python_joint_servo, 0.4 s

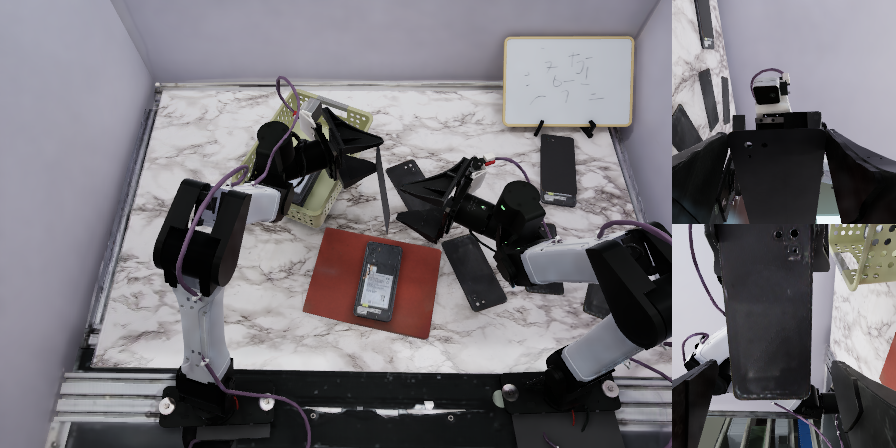R joints 22 91 27 64 -36 90, 302 -47 192, 54 84 -1, -1 -1 -100, 92. L joints -19 116 62 56 51 -91, 407 9 198, 35 -94 1, -1 1 100, 75. Camera -155 76 940, 49 0 -87, -3 -100 -2
right.servo_j([0.379, 1.588, 0.472, 1.111, -0.630, 1.565])
right.gripper.move(0.092)
left.servo_j([-0.332, 2.027, 1.074, 0.971, 0.889, -1.580])
left.gripper.move(0.075)

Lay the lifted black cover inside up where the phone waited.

right.servo_j([0.381, 1.585, 0.476, 1.123, -0.646, 1.566])
left.servo_j([-0.334, 2.018, 1.074, 0.959, 0.875, -1.567])
left.gripper.move(0.061)
